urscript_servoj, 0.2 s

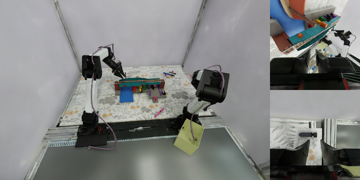R joints -27 70 38 -46 46 52, 125 -480 82, -18 -70 -69, -97 0 26, 41. L joints -11 130 120 -81 45 -13, 372 106 159, -14 -69 -71, 9 -73 68, 21. Camera -381 67 707, 73 -6 -69, -8 -100 0
servoj([-0.4756, 1.2157, 0.6603, -0.8069, 0.7944, 0.9038]) # right
rq_move(135) # right
servoj([-0.1963, 2.2603, 2.0924, -1.4154, 0.7829, -0.2259]) # left
rq_move(194) # left

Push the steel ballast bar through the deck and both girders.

servoj([-0.4821, 1.2372, 0.6702, -0.8167, 0.8148, 0.8877]) # right
rq_move(133) # right
rq_move(192) # left
